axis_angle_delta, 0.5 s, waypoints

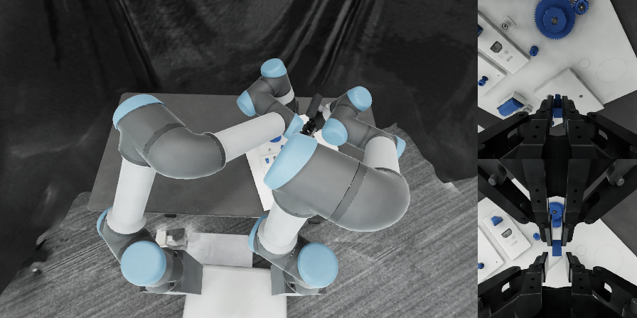R 511 -277 121, 18 41 -90, 91 -41 0, 23. L 527 -240 126, -17 -38 -91, 91 -40 0, 11. Camera -92 -42 1046, 46 2 -89, 1 -100 -2

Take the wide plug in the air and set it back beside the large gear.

right position: 0.0 0.0 0.0; rotation: 0.24 -0.95 0.21 0.1; gripper: 0.0
left position: 0.0 0.0 0.0; rotation: -0.94 -0.32 -0.07 0.1; gripper: 2.7
